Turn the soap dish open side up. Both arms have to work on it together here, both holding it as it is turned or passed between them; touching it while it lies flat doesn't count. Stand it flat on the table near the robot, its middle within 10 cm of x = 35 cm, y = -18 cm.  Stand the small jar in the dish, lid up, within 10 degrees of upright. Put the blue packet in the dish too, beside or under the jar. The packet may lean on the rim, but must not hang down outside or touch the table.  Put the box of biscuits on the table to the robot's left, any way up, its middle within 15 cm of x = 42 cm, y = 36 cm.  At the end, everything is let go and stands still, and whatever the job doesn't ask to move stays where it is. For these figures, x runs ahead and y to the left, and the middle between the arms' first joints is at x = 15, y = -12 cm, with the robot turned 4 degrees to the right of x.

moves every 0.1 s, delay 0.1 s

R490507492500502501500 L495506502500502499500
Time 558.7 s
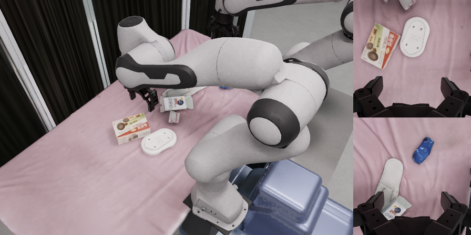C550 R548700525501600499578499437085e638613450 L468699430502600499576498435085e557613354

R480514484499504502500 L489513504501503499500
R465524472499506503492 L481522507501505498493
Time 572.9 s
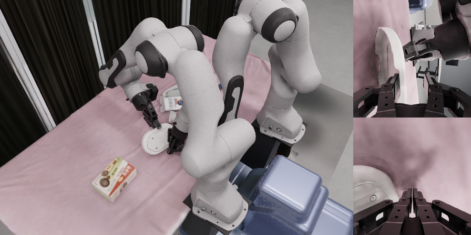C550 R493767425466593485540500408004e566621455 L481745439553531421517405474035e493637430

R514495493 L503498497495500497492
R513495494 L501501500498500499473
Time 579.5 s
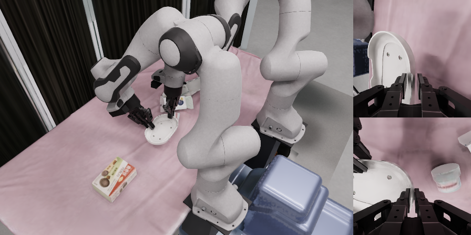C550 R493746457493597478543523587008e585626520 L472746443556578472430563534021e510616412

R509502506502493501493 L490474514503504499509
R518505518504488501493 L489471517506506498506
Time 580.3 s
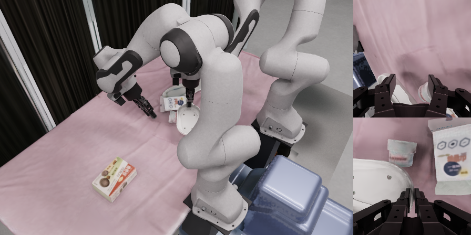C550 R516751481499599490494510599007e608625526 L474742456554582479455549575050e512614409

R539513540504477500493 L517512520518519497512
R535518535504479500493 L517512521518519498507
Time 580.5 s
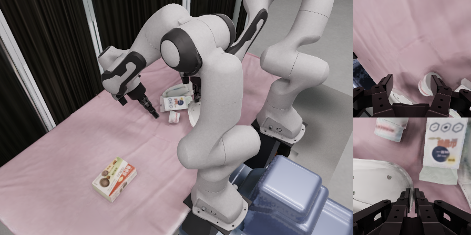C550 R525753490501600493475507597007e617626526 L477744459553583482468539587057e512614409

R520524520503487500493 L517512521518519499512
R507526507501496500493 L517512521518519499507
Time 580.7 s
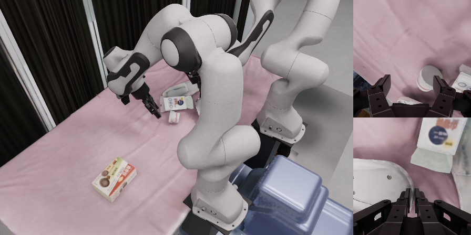C550 R531757497501600496462504593007e622627527 L480747463552584485483527595064e513614410

R497520500 L516510518516517499510
R497513499 L513509517514515499506
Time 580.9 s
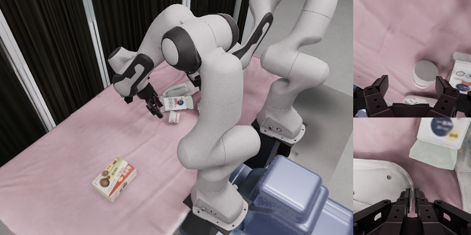C550 R533762497502600496460504592007e619627528 L483749467550586489497515599070e514614410

R499506501 L510507513511511499507
R500505501 L508506511508508500500
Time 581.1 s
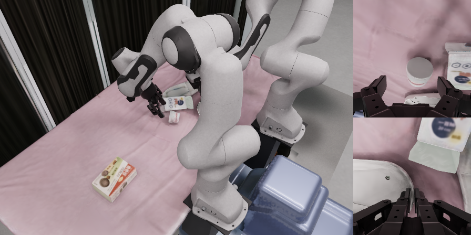C550 R532764497502600497460504592007e616628528 L486751470550586491508506600076e514614411

R499502500 L505503506504504500500
R498501499 L503500504
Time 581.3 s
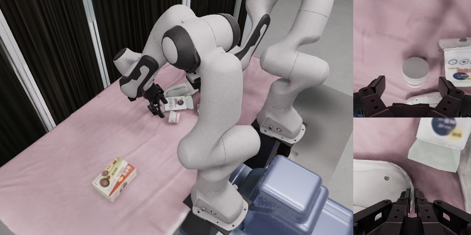C550 R532765497501600497460504592006e616628529 L487752471549587493513501599078e514615412

L501499502
L502499503
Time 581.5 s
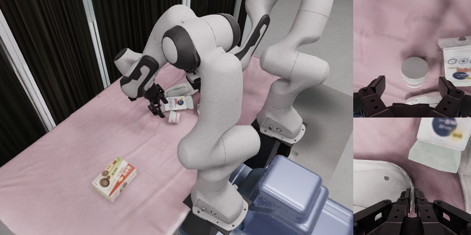C550 R532765497501600497460504592006e616628529 L487752472549587493513501599078e514615412

L502499503
L502499503
L501500502
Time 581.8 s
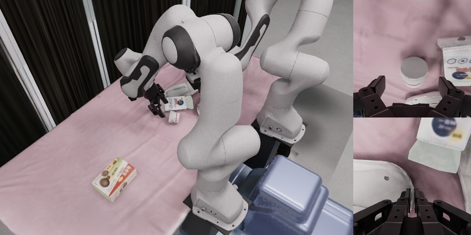C550 R532765497501600497460504592006e616628529 L487752472550587493513500599078e514615412

hold
hold
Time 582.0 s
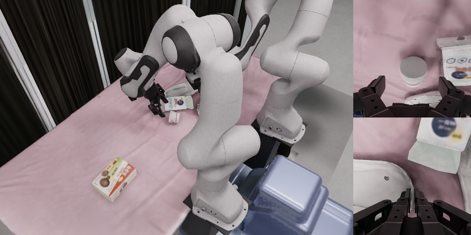C550 R532765497501600497460504592006e615628529 L487752472550587493513500599078e514615412

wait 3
R500500500500500500520
R500500500500500500520
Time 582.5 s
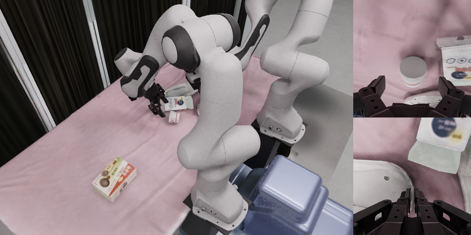C550 R532765497501600497460504592007e615628529 L487752472550586493513500599078e514615412

R501485501500500500521
R501469502500500500512
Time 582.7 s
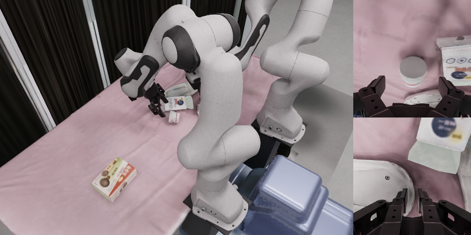C550 R532764497501600497460503592021e617628528 L487752472550587493513500599078e514615412

R520466519501502497516
R538475534502505494513
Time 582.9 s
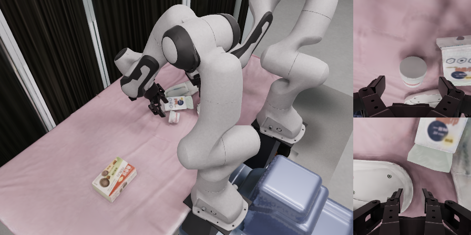C550 R532758499502600498461503592029e623626526 L487752472550587493513500599078e514615412

R550489544502507494527
R550496545503507494521
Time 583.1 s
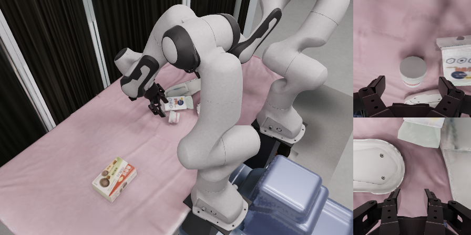C550 R541754508506600499466503594040e635626522 L487752472550587493513500599078e514615412

R549501544503506494525
R546500543504506494516
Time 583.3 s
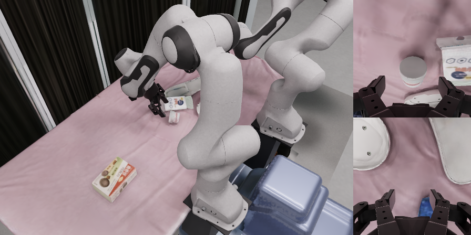C550 R552754517511599501472502596057e645627517 L487752472550587493513500599078e514615412

R537500533503505495516
R528501524502503496507
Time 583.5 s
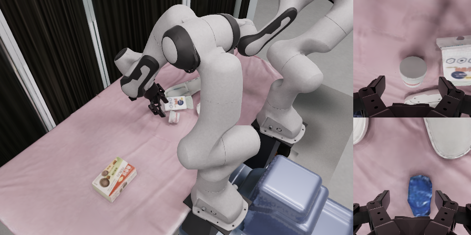C550 R561754526515599503476501597069e650627512 L487752472550587493513500599078e514615412

R512500509501501498507e508503496
R504500503e505503500
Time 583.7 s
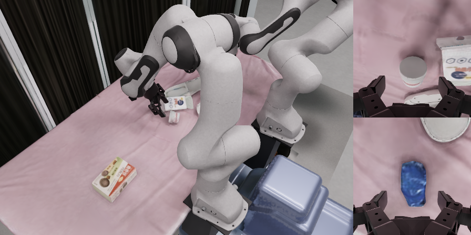C550 R565754530517599504478500598076e653627510 L487752472550587493513500599078e514615412

R500500498
hold
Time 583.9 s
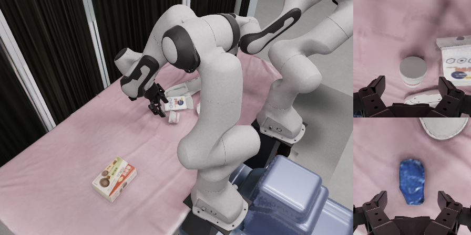C550 R565754531517599504478500598076e654628510 L487752472550587493513500599078e514615412

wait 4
R500515500 L505508499
R499530500 L509517499
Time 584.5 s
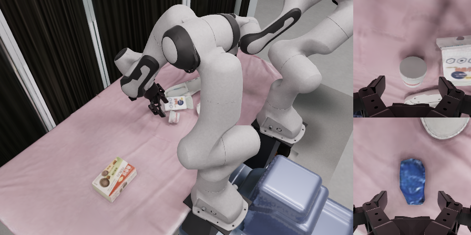C550 R566755530517598504478500598076e653628510 L487752472550586493513500599078e514615412

R497537500500500500494 L512524499500501500495
R495534501500500501494 L512525499501502500495
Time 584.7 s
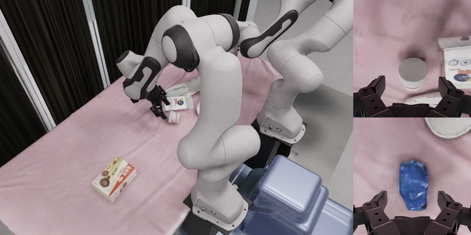C550 R566761530517598504478500598075e648627514 L490756472550586493513501599077e514616414

R497519502500500501460 L510520500501501500495
R500507501500500501460 L509518499
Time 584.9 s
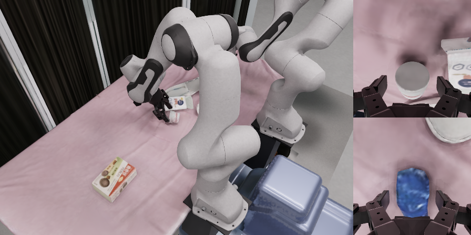C550 R565767530517598504478500598068e643627519 L492761472550586493514500599073e514618417

R499498501500500500460 L505509499500500500460
R500499500500500500460 L501502500500501500460
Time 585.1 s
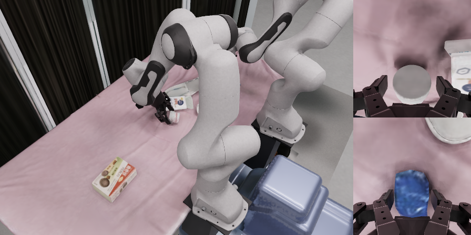C550 R565768530517598504478500598052e642628520 L494765472550587493514500599070e514619419

R499487496499502500460 L499498500500501500460
R498474493499505500460 L500498499500500500460
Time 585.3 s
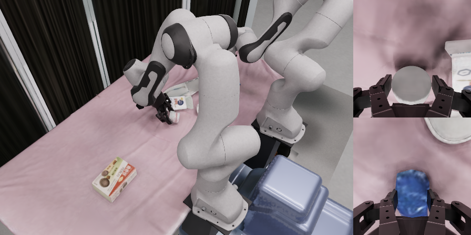C550 R565767530517598504479500598042e642627519 L494765472549587493514500599056e514619420

R494463482498513500460 L503485499503503499460
R491462470497520500460 L505471500506507498460
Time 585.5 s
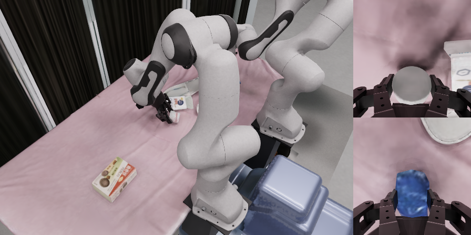C550 R564761528517599502485500599042e645626515 L494764472549587493515500599051e514618419

R485477459496526499490 L508459502513515496460
R483491455495530498490 L508459502518523495490
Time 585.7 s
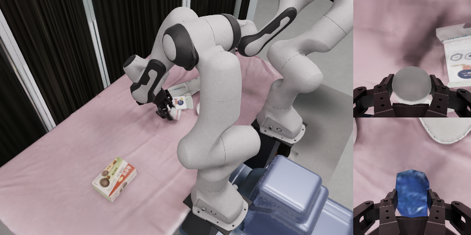C550 R561755521516599496503503600042e648626512 L495757473551586495523492597051e515616414

R481500453495531497490e480497513 L508477501522525495490
R480498454496531497490 L508492501523526495490
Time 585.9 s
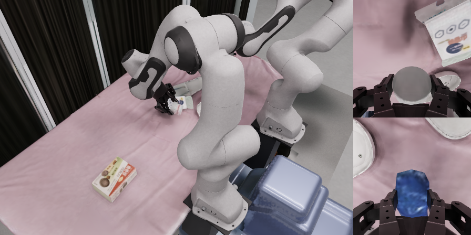C550 R558754511517598489526507596042e646625513 L497750474553585498540477589051e516613408

R481498455496531495490 L508501501524526496490
R481499455495531494490 L507499503525526497490
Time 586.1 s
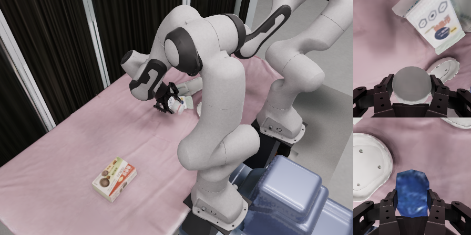C550 R554753502516597482548509587042e642625515 L499749474556583502555461574051e516612406

R480499455495530492490 L507496504526525497490
R480499454495530492490 L508497502526524497490
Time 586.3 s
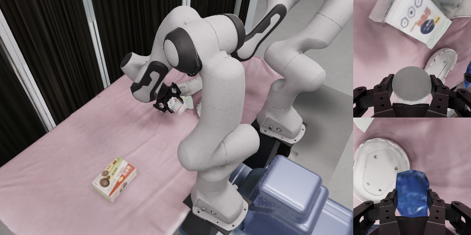C550 R550753492516595475568508573042e636623517 L500748475558581506567448553051e516612406

R482499457496528492490e470498510 L508497502526524498490
R482500459496526491490e471500509 L508496503527524499490
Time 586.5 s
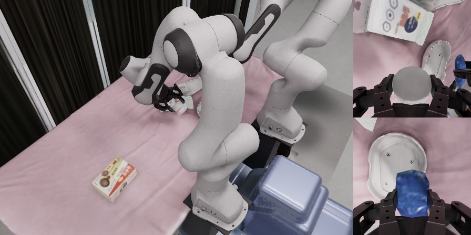C550 R546753483515594468583506556042e630622518 L502748475561578510574439528051e515612405

R488508471496518493490 L508495504527524500490
R491515483497511496490 L507496503527523500490
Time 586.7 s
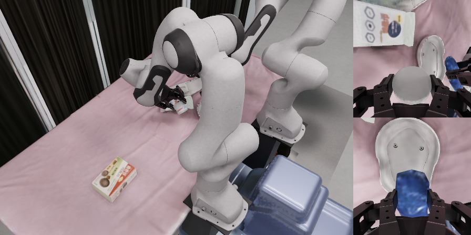C550 R543753474515592463591502541042e624622520 L503747476564576514576436501051e515612405

R496512496499505499490 L507497503527521501490
R498504498 L507497502526520501490
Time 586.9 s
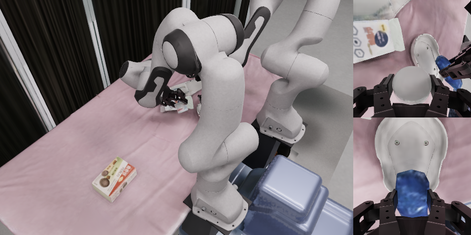C550 R542756472515591460594500535042e618621520 L505746477566573518575438475051e515612404

L506498501520515501490
L504497502515511501490
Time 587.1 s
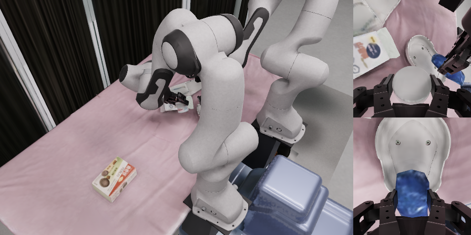C550 R542757472514591460594500534042e617621520 L506746477568570521570446454051e514612404

L501498501508506501490
hold
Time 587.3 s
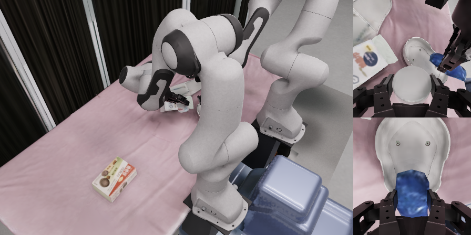C550 R542757472514591460594500534042e617621520 L507746477569569523567451445051e514612404

hold
hold
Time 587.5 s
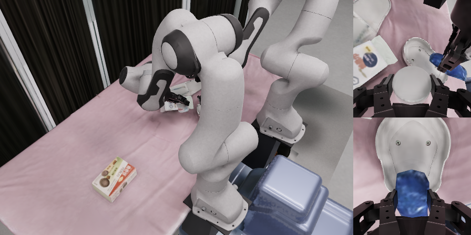C550 R542757472514591460594500534042e617621521 L507746477569569523567451444051e514612404

hold
R500510500
R501521501
R500521501
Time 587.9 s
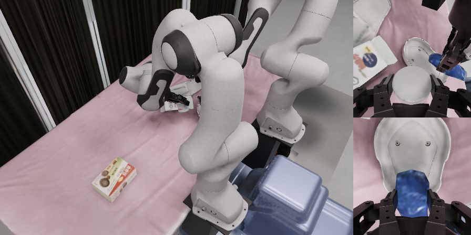C550 R542759472514590459594501534042e615621521 L507746477569569523567451444051e514611404

R498514501
R498507501
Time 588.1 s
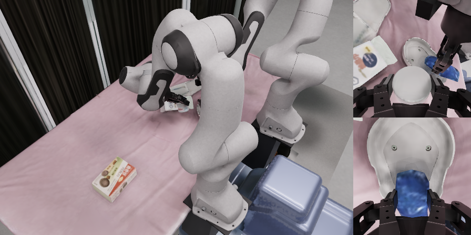C550 R542763472514590460594500535042e610621521 L507746477569569523567451444051e514611404

R499506502
R499502501501500500519
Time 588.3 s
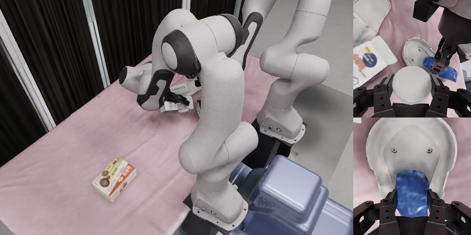C550 R542764472514590459594501534042e608622522 L507746477569569523567451444051e514611404

R499501501501500500519
R499485501501500500519
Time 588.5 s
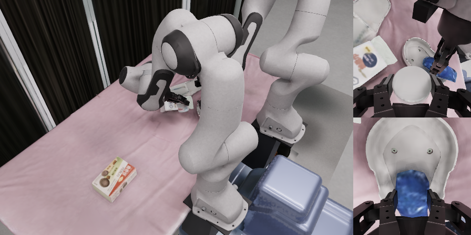C550 R542764472514590460594501534046e608622521 L507745477569569523567451444051e514611404

R499470501501500500512e538499498
R501461523504501501500e559499493 L513501505507504501490
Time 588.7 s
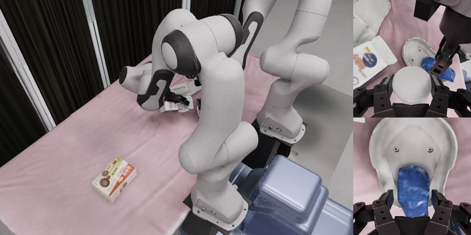C550 R542761472514591461594500535060e612621521 L507745477569569523567451444051e514611404

R503464543507501503500 L526501510513509501490
R505474560511500504500 L543503517520514503490
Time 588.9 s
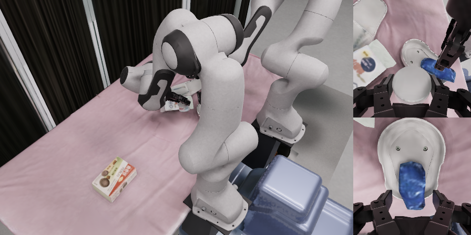C550 R542753478513592464594501534062e623621519 L510745479570567524564456437051e515611404

R504482561512500504500 L550503521526517505490
R502487561512500503500 L553504523528517505490
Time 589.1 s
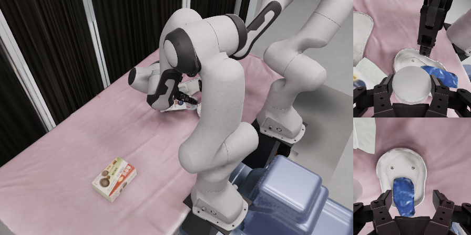C550 R543748491509595471594501534062e634621515 L520745482572565526556469423051e517611405

R502486560512500503500 L551506520527516505490
R502488546509500503500e518504493 L531516514517509503490
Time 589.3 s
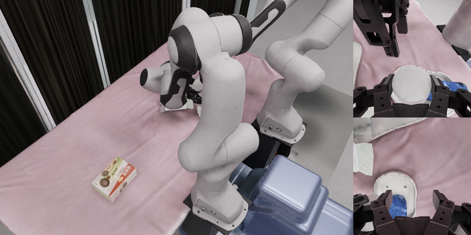C550 R543745505507598480594500534062e639621512 L531746487573561529545488412051e519612407

R502492533506499503500e514505497 L515525508508504501490
R501497513 L501518503503501501490
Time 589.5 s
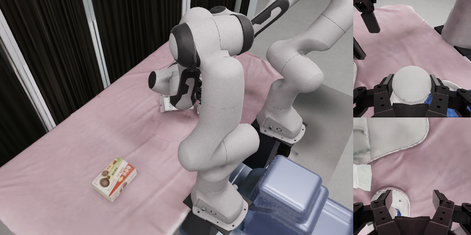C550 R543743514505599486594500534062e643621510 L538749489574559531540498408051e520613410

R500500504 L499505503
R499501498 L500497501
